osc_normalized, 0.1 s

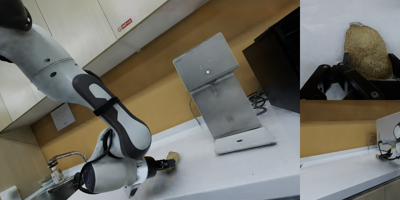R 560 -39 16, 85 -20 -49, -22 -98 2, 66. Camera 37 -302 274, 93 36 4, 34 -83 -44

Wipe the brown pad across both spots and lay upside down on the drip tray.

[-0.011, -0.104, 0.001, 0.000, 0.001, -0.051, -0.24]
